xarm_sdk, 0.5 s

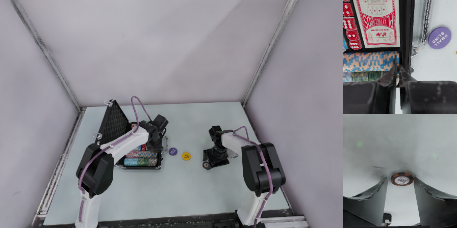R 307 -230 13, 0 0 -100, -98 -22 0, 47. L 369 41 67, 33 -5 -94, -5 -100 3, 3. Camera -79 -14 869, 66 -3 -75, -5 -100 0
right.set_servo_cartesian([306.5, -230.3, 12.6, 179.8, 0.1, -77.4])
right.set_gripper_position(477)
left.set_servo_cartesian([368.8, 41.4, 67.0, 178.0, -19.2, -2.3])
left.set_gripper_position(31)

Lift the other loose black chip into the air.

right.set_servo_cartesian([308.2, -225.3, 28.5, 180.1, 2.1, -77.8])
right.set_gripper_position(285)
left.set_servo_cartesian([368.3, 39.8, 80.5, 177.0, -20.2, -1.4])
left.set_gripper_position(182)
